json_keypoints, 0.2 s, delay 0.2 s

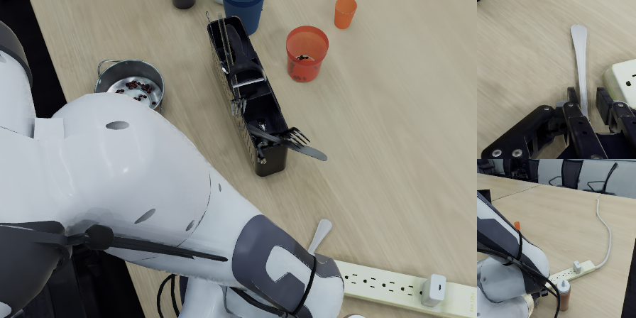R 521 -22 17, 56 34 -75, 66 -73 16, 26. Camera 351 -242 998, 13 40 -91, 95 -31 0
{"arm": {"points": [453.7, -63.1, 107.4, 506.4, -5.2, 13.7, 536.5, -38.7, 21.0]}}

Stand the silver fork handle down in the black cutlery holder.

{"arm": {"points": [452.3, -63.4, 104.2, 512.8, -15.1, 11.9, 526.2, -30.1, 15.2]}}
